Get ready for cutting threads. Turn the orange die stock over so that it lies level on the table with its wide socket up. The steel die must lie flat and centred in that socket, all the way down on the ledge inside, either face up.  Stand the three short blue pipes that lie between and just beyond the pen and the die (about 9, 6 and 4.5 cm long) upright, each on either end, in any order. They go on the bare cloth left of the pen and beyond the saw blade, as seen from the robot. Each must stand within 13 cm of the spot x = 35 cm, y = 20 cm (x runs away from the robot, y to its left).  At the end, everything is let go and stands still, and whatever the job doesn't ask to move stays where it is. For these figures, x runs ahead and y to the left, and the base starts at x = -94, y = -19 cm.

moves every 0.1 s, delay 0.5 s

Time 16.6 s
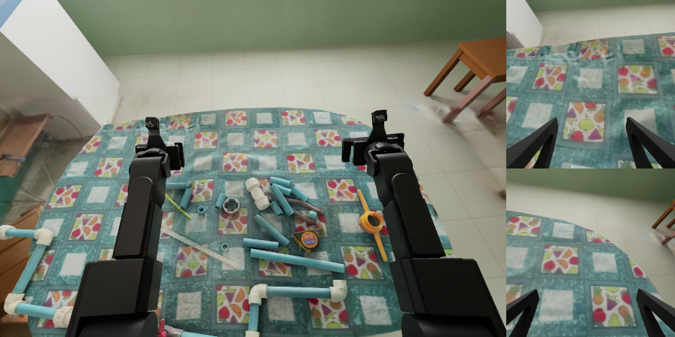C560 R574632350510554583599484498099e578607233 L431636346481565574598509517065e435608233

L504511492486476483500e509494527
L504512492486478483500
L506512492486478482500
L505512491485477482500
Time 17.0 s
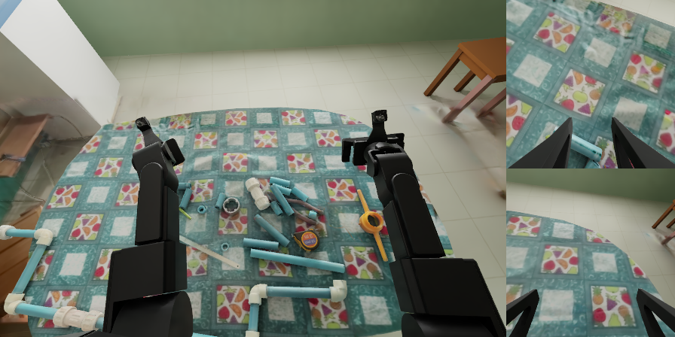C560 R574632350510554583599484498099e578607233 L431638341478582554587491549039e448609239

L506513491485477482500e498490527
L505514491485477482500e492490526
L503515491486481484500
L494515491487481487500
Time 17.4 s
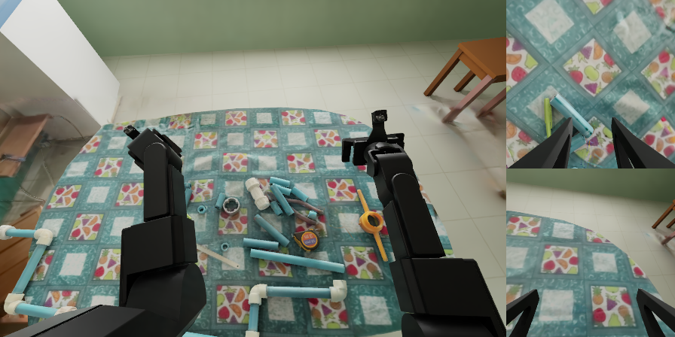C560 R574632350510554583599484498099e578607233 L431642336486594530561485578039e452607249

L493516493491487492500
L496517496493492494500
L500513498496495495500
L498508500498498498500
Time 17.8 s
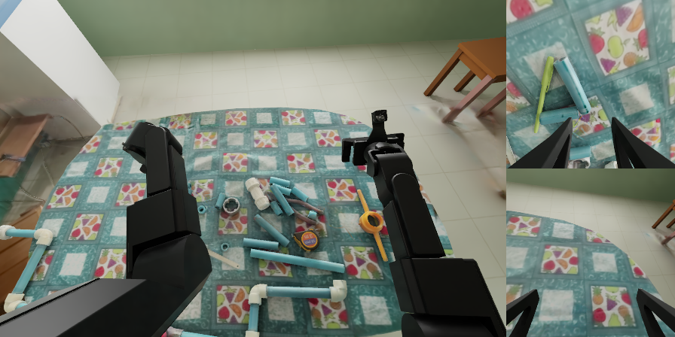C560 R574632350510554583599484498099e578607233 L436646332506599508529491595039e454603258

L497503501
L498501501
L498499502
L498499502
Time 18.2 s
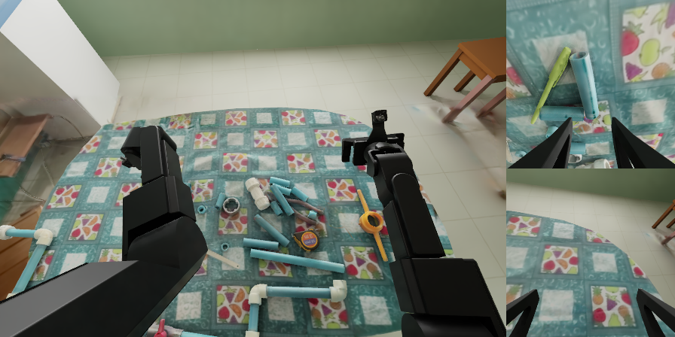C560 R574632350510554583599484498099e578607233 L435652329516599499513499599039e452601263

L497499502
L497499501
hold
hold
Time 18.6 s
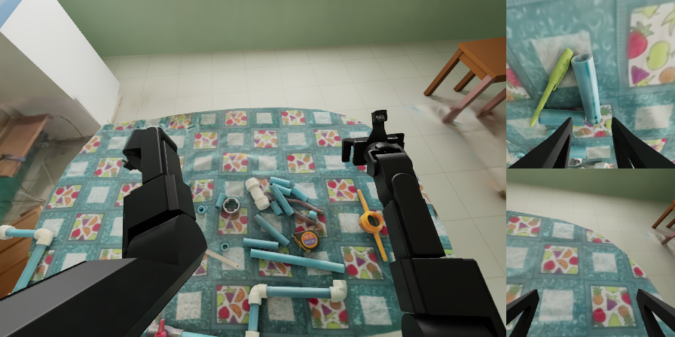C560 R574632350510554583599484498099e578607233 L435654329517599498512500599039e452601263

hold
hold
L500501500500499500500
L500502500500498500500
L500505499500495500500
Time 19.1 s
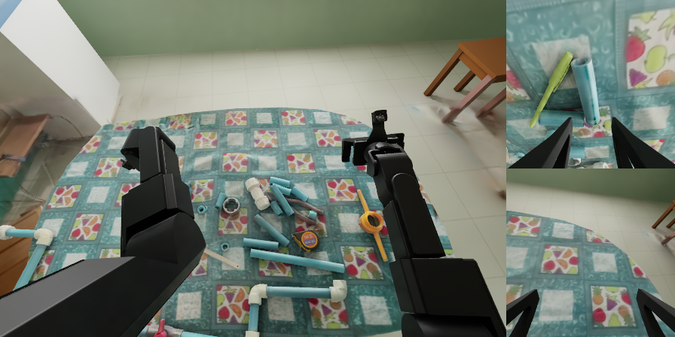C560 R574632350510554583599484498099e578607233 L434654329517598498511500599039e452601264

L500508499500493500500
L503512498500493499500
L504513498500494499500e500500500
L505513497499496499500e497500500
L503514497
L502513498
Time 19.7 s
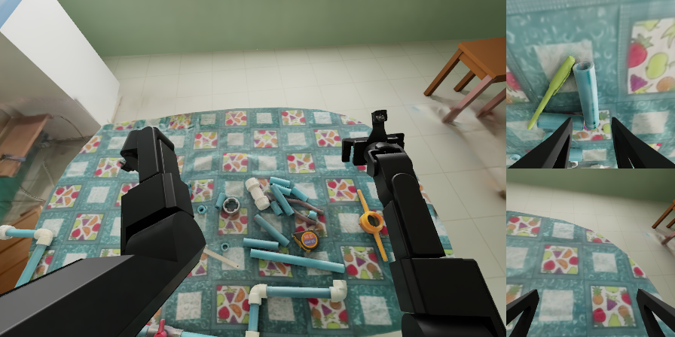C560 R574632350510554583599484498099e578607233 L433655329517599499506500600039e452601264

L501510499
L500506499
L500504499
L500502500
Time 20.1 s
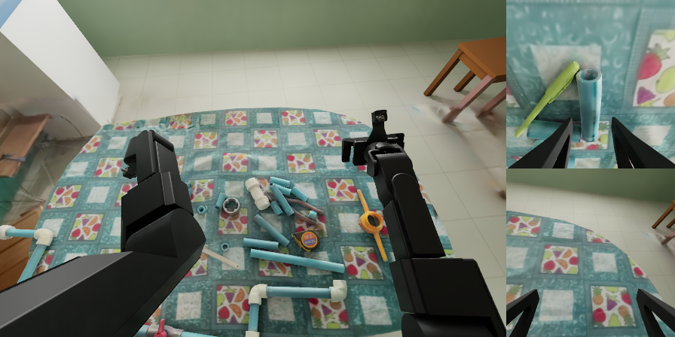C560 R574632350510554583599484498099e578607233 L433660329518598501498500600039e452600265

L500501500
Le495501499
Le495501498
L496501498
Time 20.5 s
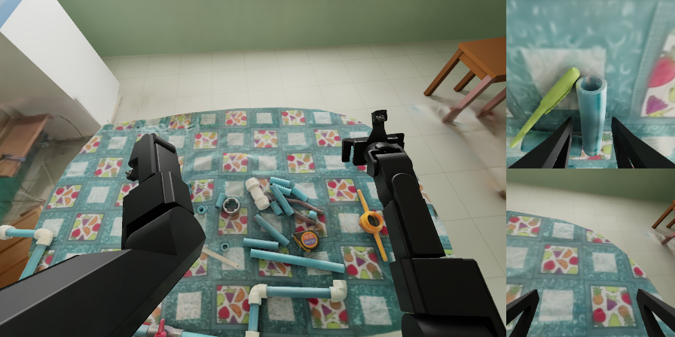C560 R574632350510554583599484498099e578607233 L434663328518598500499500600039e452600265

L499502497
L501502498
hold
L501501499
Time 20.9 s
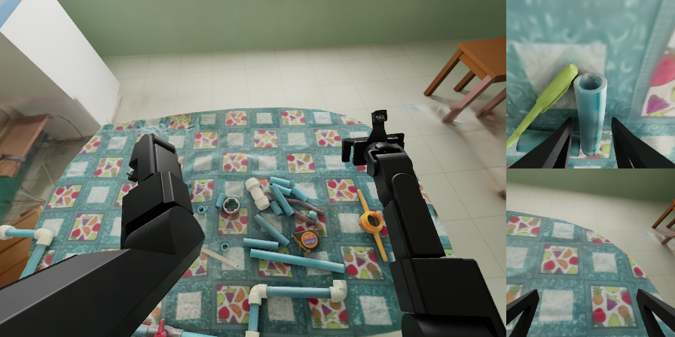C560 R574632350510554583599484498099e578607233 L434664329519598501498500600039e452600265

hold
hold
L501501498
L500501498
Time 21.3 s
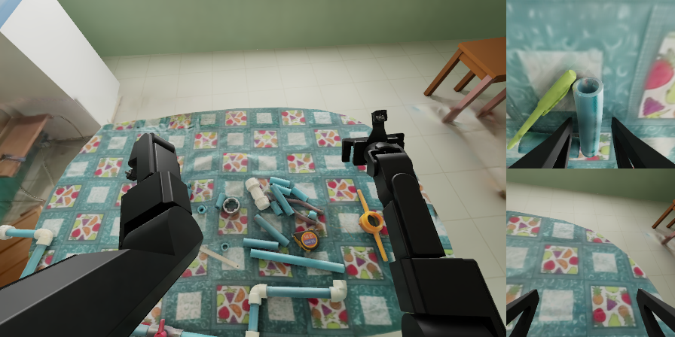C560 R574632350510554583599484498099e578607233 L433663329518598500498500600039e451600265

L500501498
hold
hold
hold
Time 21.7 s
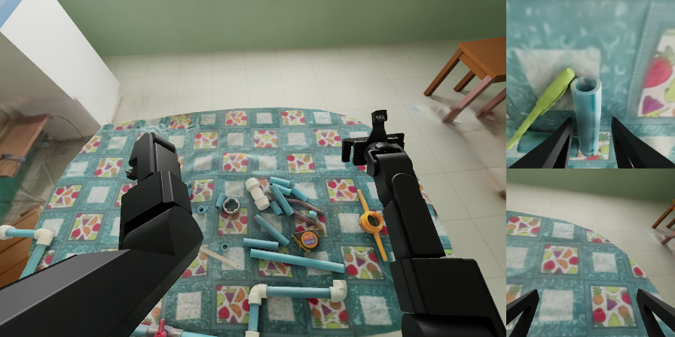C560 R574632350510554583599484498099e578607233 L434663329518598500499500600039e451600265

hold
L499500499501500500461
L499501498501500500461
L499501498500500500476
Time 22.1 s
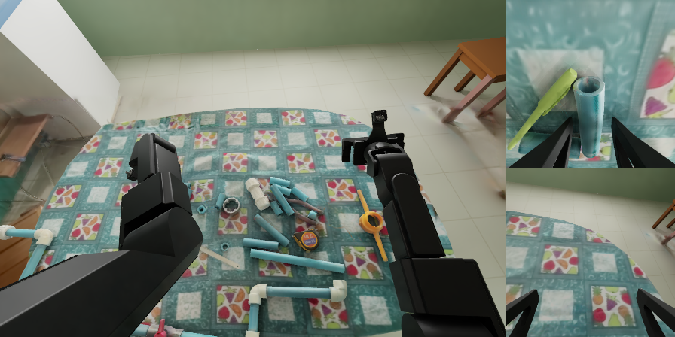C560 R574632350510554583599484498099e578607233 L434664329517598500499500600039e451600265

L500501499500500500480
L499500500500500500480
L500499500500500500480
L500494501
L499489502e492500499
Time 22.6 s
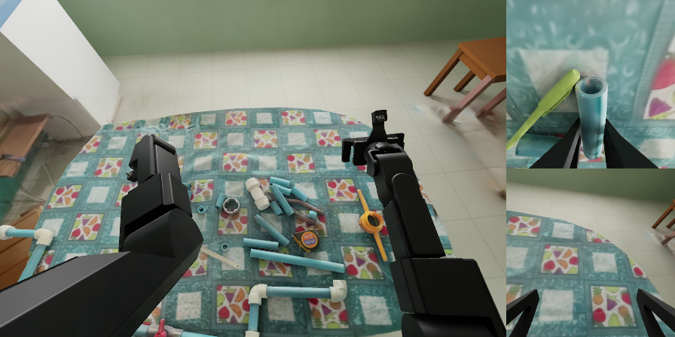C560 R574632350510554583599484498099e578607233 L434664328518598500499500600021e451600265

L493480504502502504490e490502496
L488474507505503506490
L480470506509506513490
L476468505512510517490
L469468502515513521490
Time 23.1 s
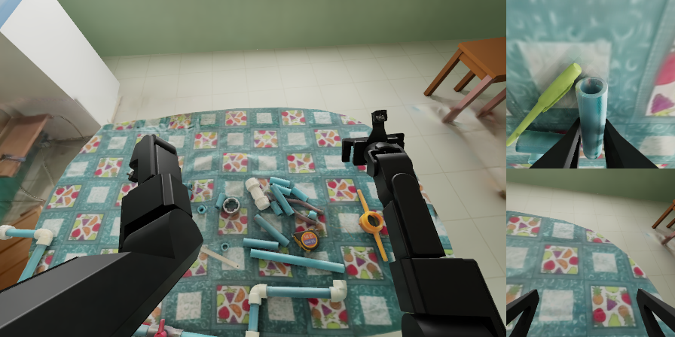C560 R574632350510554583599484498099e578607233 L435663327520598499499501600021e450601264

L464469502518515524490
L463473502519515525490
L466478501518515524490e484509460
L467486500517515524490e483507458
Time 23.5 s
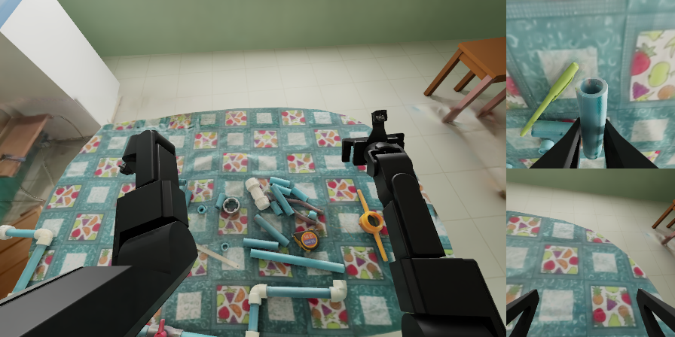C560 R574632350510554583599484498099e578607233 L430654328507600506508494599021e447603258

L465491499517516525490
L467497496516515523490
L465499495516514523490
L462500494516514523490
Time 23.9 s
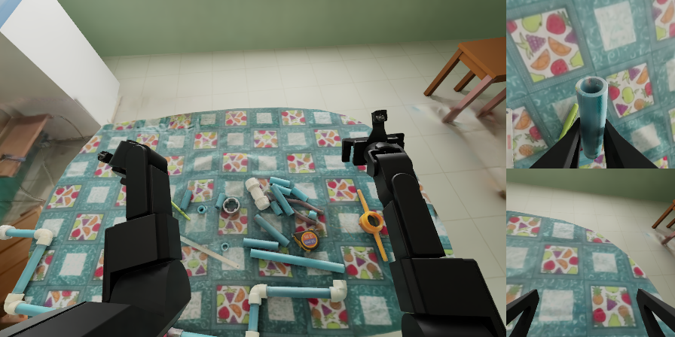C560 R574632350510554583599484498099e578607233 L417647329480594527532480593021e445607246

L460503493514514523490
L461511491512513523490
L461514490512513523490
L465518490509511519490
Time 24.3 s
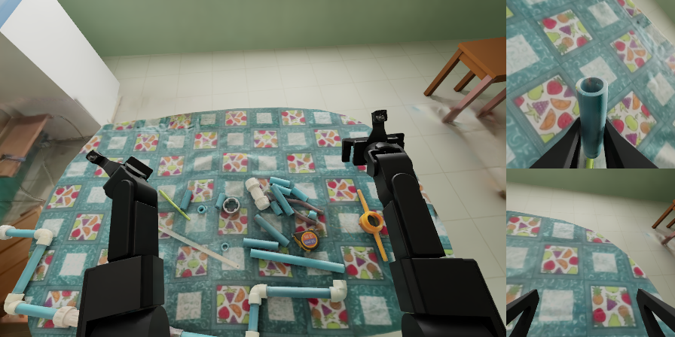C560 R574632350510554583599484498099e578607233 L405645330460572557561475575021e437608229

L469522491506509517490
L481525494503507512490
L489528497500504506490
L495520502500502503490
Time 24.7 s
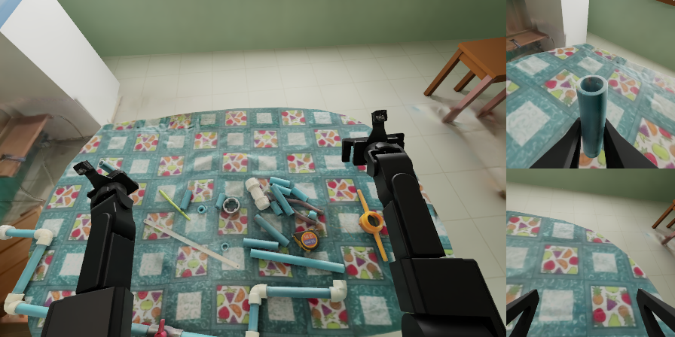C560 R574632350510554583599484498099e578607233 L392642331456537582584484552021e426606218

L498512507
L499506507
L499503507
L500499507
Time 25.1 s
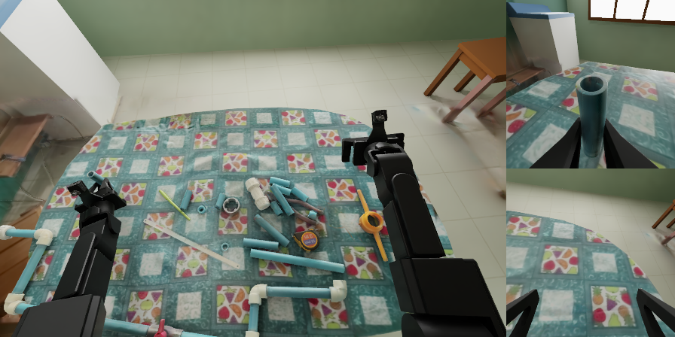C560 R574632350510554583599484498099e578607233 L382648326461518590591497541021e416602217

L500496508
L500496508
L500496508
L500496508
